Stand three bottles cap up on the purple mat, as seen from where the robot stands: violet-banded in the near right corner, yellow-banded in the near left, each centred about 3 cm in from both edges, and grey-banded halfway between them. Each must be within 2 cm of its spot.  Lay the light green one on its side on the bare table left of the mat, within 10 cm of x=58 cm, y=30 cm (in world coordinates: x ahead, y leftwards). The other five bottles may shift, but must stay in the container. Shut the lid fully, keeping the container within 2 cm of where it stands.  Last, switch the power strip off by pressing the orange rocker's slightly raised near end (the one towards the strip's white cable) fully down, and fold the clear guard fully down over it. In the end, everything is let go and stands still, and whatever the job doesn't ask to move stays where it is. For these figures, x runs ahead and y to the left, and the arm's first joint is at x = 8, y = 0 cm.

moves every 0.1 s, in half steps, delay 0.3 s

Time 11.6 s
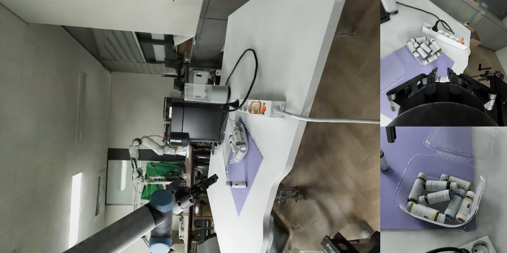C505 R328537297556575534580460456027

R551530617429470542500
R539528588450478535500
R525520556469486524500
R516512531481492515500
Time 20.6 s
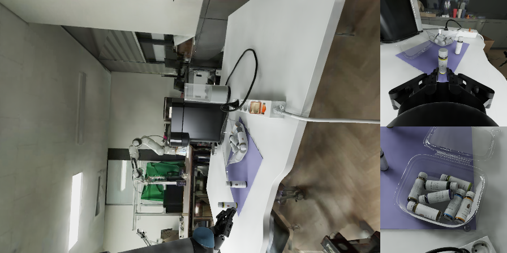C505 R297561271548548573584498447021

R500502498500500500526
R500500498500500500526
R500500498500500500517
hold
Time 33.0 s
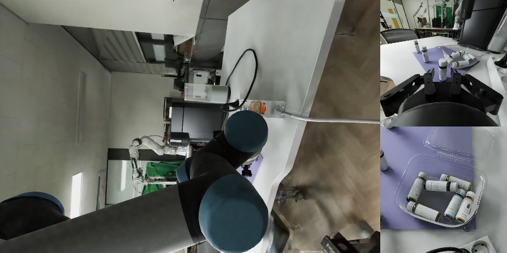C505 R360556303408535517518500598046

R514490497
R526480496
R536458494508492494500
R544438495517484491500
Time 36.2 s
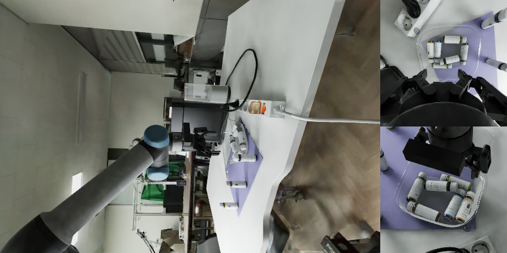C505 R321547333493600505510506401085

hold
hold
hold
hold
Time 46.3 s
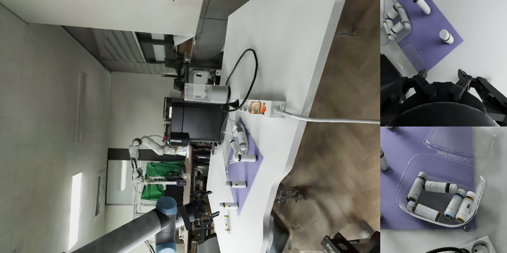C505 R278549283513592536476538411085

R567466588526522494500
R543480559516514495500
R526488536510508497500
R515496521506504498500
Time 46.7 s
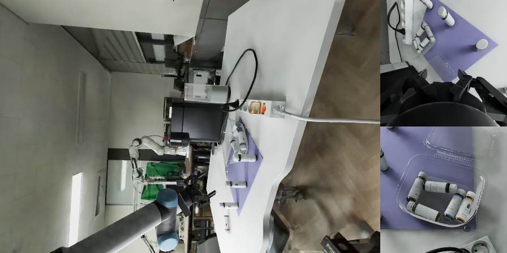C505 R291542301524584550466555424085

R507498512
R504502508
R502502504
R502504502
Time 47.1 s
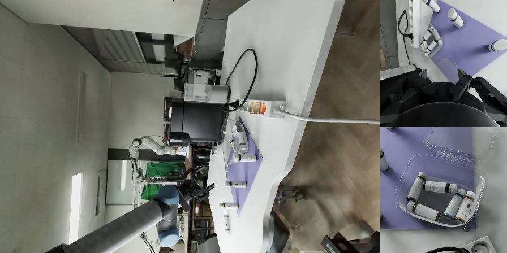C505 R295539306527580553464560428085

hold
hold
hold
hold
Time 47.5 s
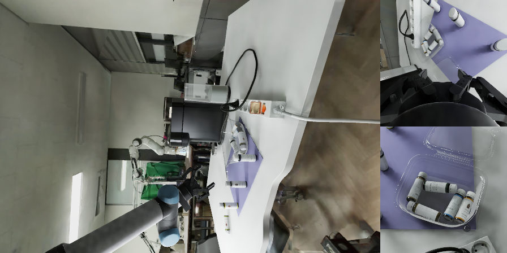C505 R295540307527580554464560429085

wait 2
R498506500502494498500
R496514500506488498500
R494534498516468495500
R490552495526452494500
R488566495533438492500
R488572493537432490500
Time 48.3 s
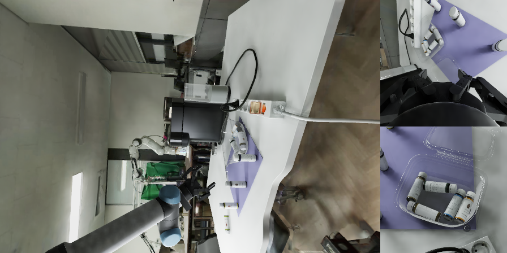C505 R295540307526579555466561429085

R490570493533440490500
R492568494529450492500
R494560500520466495500
R496554508512478497500
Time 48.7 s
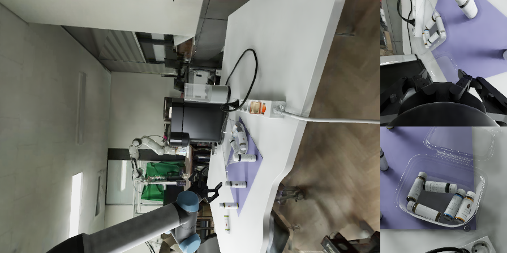C505 R294548307514571569483570431085

R495538520506488498500
R494526530502494498500
R494504532
R494486530
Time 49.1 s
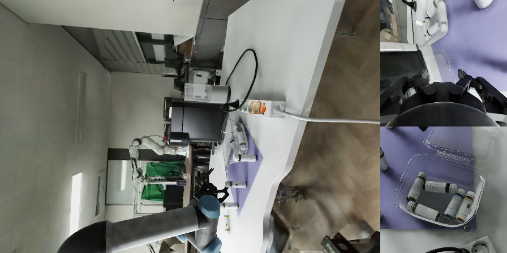C505 R293555307504564577496577436085

R493462522502500500500
R493444514506500500500
R494420506512500501500
R496402502516500501500
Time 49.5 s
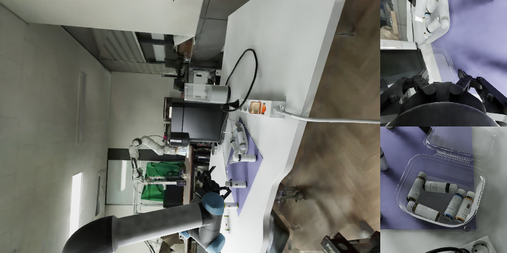C505 R292557311503563577498577437085

R504382500522500499500
R514366499526500499500
R522354499524500499500
R528346500520500499500
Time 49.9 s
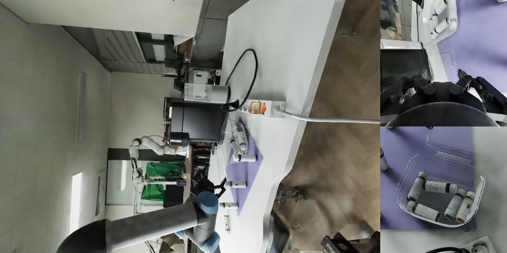C505 R292549312503561580498580439085

R546348503514500501500
R564354508508500500500
R591380513
R615404517
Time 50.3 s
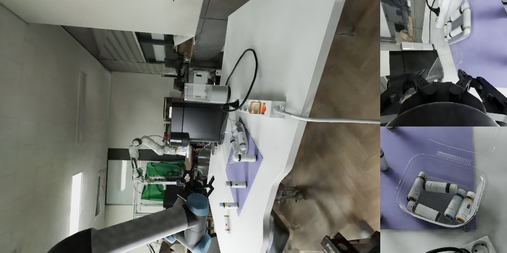C505 R294533312503553585499585447085

R633442520
R645472520
R647504520
R645528518
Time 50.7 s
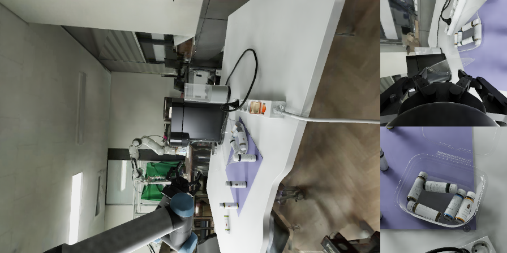C505 R304518314503551586498586449085

R623542517496494500460
R601548514490488497460
R577556512472474494460
R557562511456462491490
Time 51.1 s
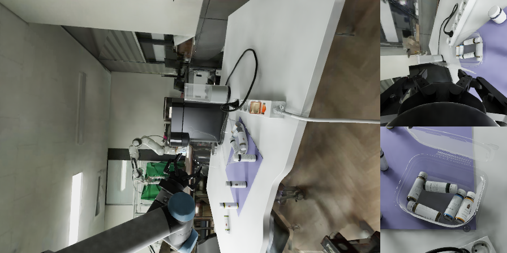C505 R321518317503551586498586449085

R549574513435444488460
R547584513419430485460
R543592513411418479460
R541594514407410473460
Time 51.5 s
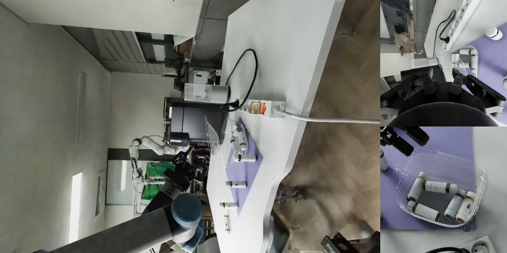C505 R332524319497559581506581441050

R531584512416408467469
R525576511426410466485
R518562509440422468495
R514552509452432471500
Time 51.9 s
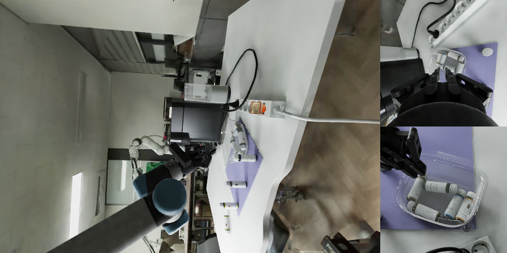C505 R337537321483585551535553423010

R508544506467452480500
R506538504479466487500
R502530502486480491500
R500522500492490496499
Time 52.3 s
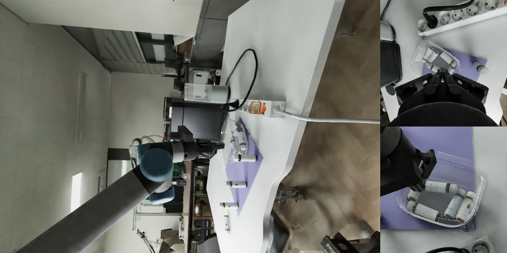C505 R340545322484597520565526429001

R498516500496494498499
R498512500
R498508500
R498506500
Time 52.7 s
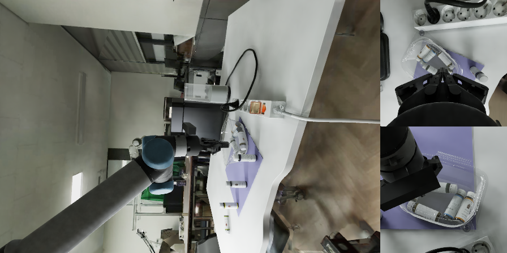C505 R340549323487598512574518435001

R498506500
R498504498
R498504498
R498504498
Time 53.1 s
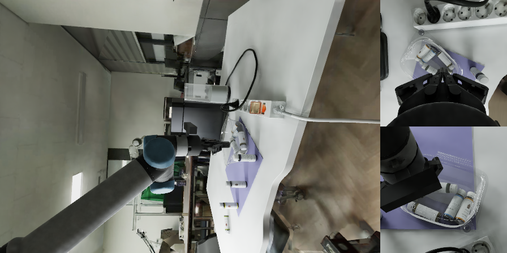C505 R340550323487598511574517435001

R498504498
R498504498
R498504498
R498504498
R498504498
R498504498
R498504498
R498488498
R498472498
R506464496500490500499
R514458497502480500499
R544464497508452500499
R572472496514426503499
R625478493524394503499
R661484491532376502499
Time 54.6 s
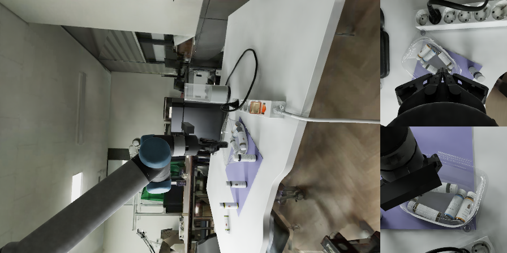C505 R341547323487599511577517438001

R643488490530394502499
R669488488536390500499
R693488487540384498499
R717488486548378495499
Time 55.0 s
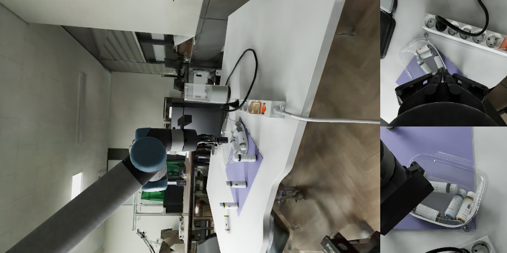C505 R353544322481597512593522471001

R735488485555374491499
R727488485557378487499
R719488485559384485499
R685490487551402485499
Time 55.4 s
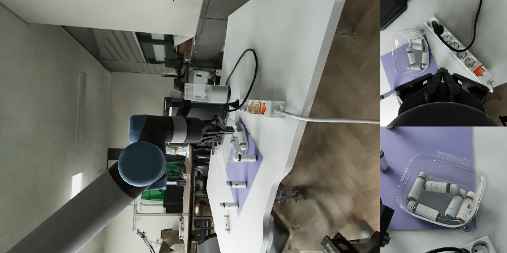C505 R374543321475595516596522518001

R651492487543420486499
R605492490531444490499
R563494492520466493499
R530496496510482497499
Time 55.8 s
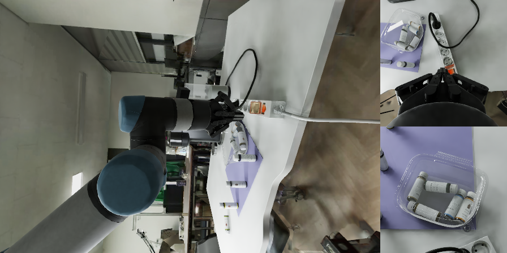C505 R397542320470592524579510560001

R514496497506492498499
R504498498
hold
hold
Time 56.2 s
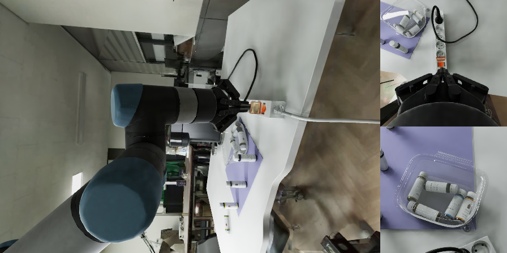C505 R407542320469591527567501574001

hold
hold
hold
hold
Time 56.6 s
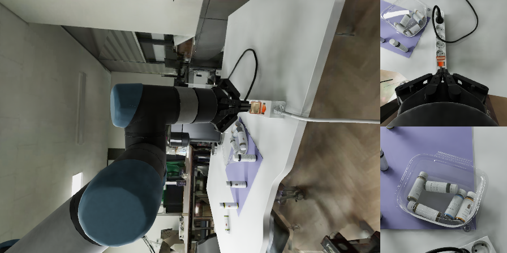C505 R408542319468591528566500575001

hold
R494510502
R488518503500498500499
R477540509498494500499
R467558512498492500499
R465566514498492500499
R465566516498494500499
R469558514
R473550512
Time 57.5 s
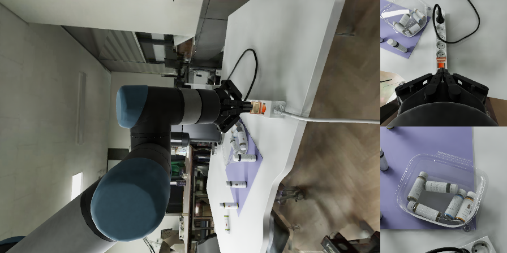C505 R405545320468591528565500576001

R481538509
R488530505
R494524502
R496520500
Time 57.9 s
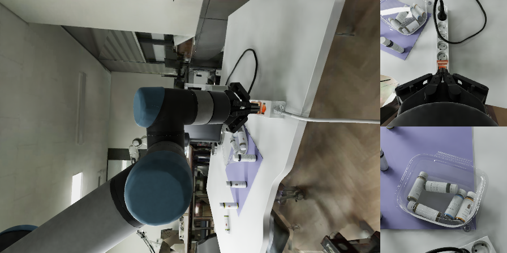C505 R402551322468591527564500577001

R498516500
R498516498
R498512498
R498510498
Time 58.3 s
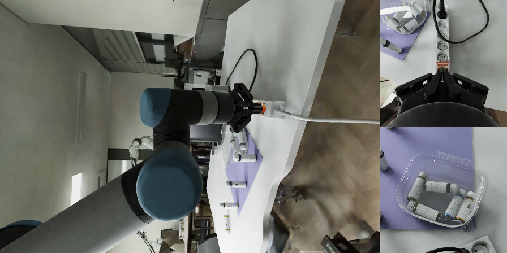C505 R401554323468591527564500577001

R498508498
R498508498
R498506498
R498506498
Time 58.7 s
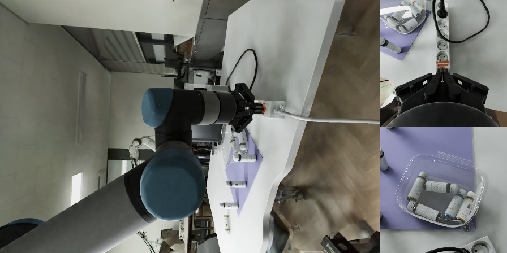C505 R401555323468591527564500577001

R498504498
R498504498
R498504498
R498504498
R498504498
R498504498
R498504498
R498504498
R498504498
R498492500
R498478500
R490458507
R481438515
R466434530
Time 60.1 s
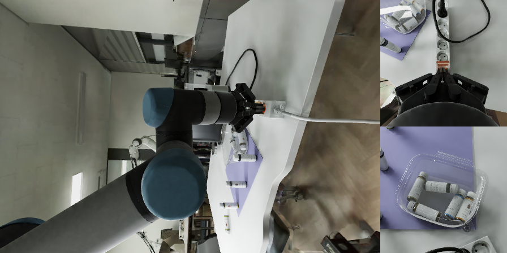C505 R401555323468591527564500577001

R454438541
R451462545
R451486543
R472508526
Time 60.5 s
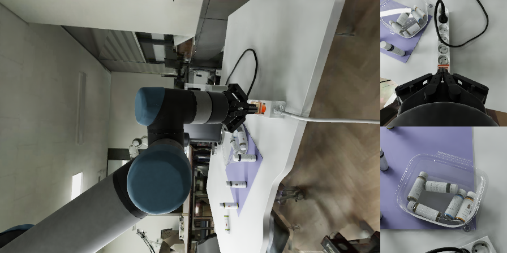C505 R398550324467591526564501577001

R491522512
R517522491
R535516476
R542516468
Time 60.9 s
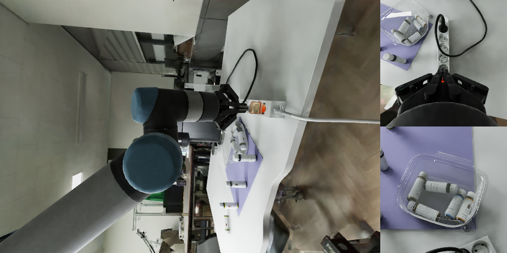C505 R393548329468591526564501577001

R544520468
R536522474
R529522480
R519520487
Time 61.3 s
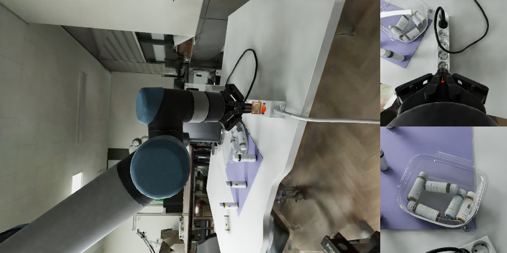C505 R396551327468591526564501577001

R512516493
R508512496
R504510498
R504508500
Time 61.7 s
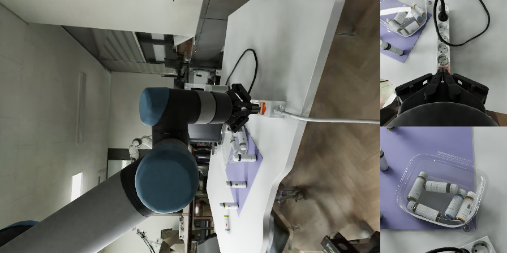C505 R399553324468591526563500577001

R502506500
R502504500
R502504498
R500500500
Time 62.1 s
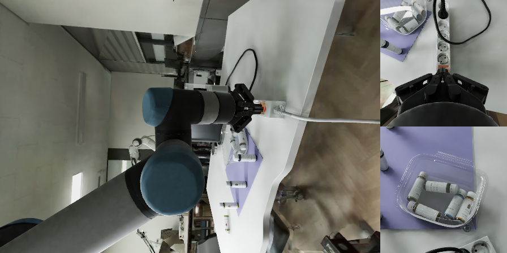C505 R400555324468591526563500577001

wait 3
R500490500
R500478500
R506448494500500500540
R512420493500500500540
R519402489502500500540
R523392487502500500540
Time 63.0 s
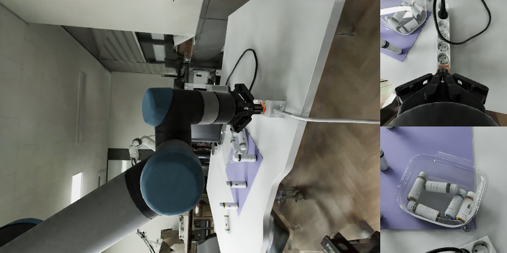C505 R399554323468591526564500577001

R523406489502500500540
R519420491502500500540
R514444495502500500540
R510462499502500500540
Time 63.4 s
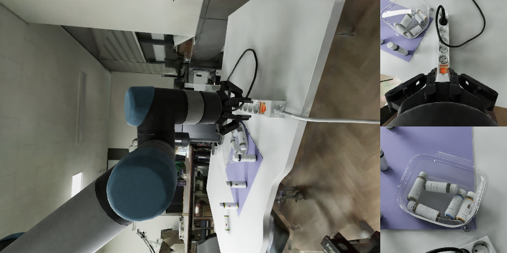C505 R401545322467591526563501577036

R506476500502500500530
R506484502502500500515
R504488502
R504490502
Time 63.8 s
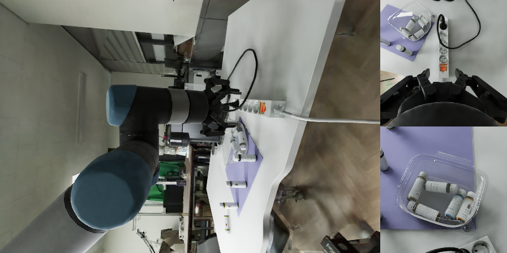C505 R402538321467591526563501577076

R504492502
R502494502
R502496502
hold
